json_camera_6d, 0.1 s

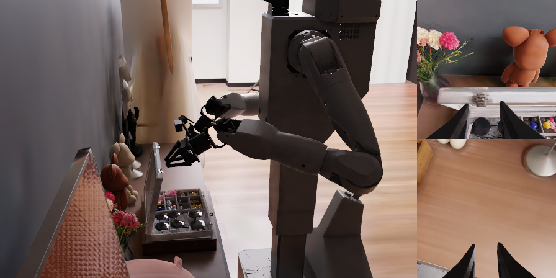R -89 34 2066, -57 82 5, -36 -31 88, 22. L -127 73 1559, -87 49 6, -13 -34 93, 31. Camera 900, 0 -94 -34
{"right": {"position": [-0.089, 0.034, 2.066], "rotation": [-0.738, -0.478, -0.475, -0.364, -0.310, 0.878], "gripper": 0.022}, "left": {"position": [-0.127, 0.073, 1.559], "rotation": [-0.477, -0.802, -0.358, -0.131, -0.338, 0.932], "gripper": 0.031}}

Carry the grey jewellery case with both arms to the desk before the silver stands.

{"right": {"position": [-0.093, 0.043, 2.049], "rotation": [-0.740, -0.506, -0.443, -0.335, -0.294, 0.895], "gripper": 0.022}, "left": {"position": [-0.108, 0.085, 1.558], "rotation": [-0.485, -0.797, -0.359, -0.134, -0.338, 0.931], "gripper": 0.025}}
